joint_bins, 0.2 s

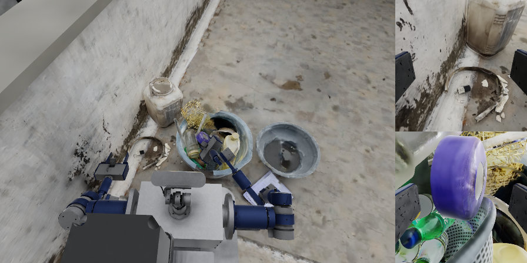R joints -71 83 51 -94 -6 60 -17, 547 -106 271, 74 19 -65, 63 -54 56, 80. L joints -43 -90 109 -145 31 34 -21, 384 394 367, 93 0 -38, 1 -100 3, 86. Camera -182 -49 1554, 53 0 -85, 3 -100 2

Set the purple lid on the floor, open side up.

132 131 129 142 129 118 126 223 128 128 128 128 128 128 128 255
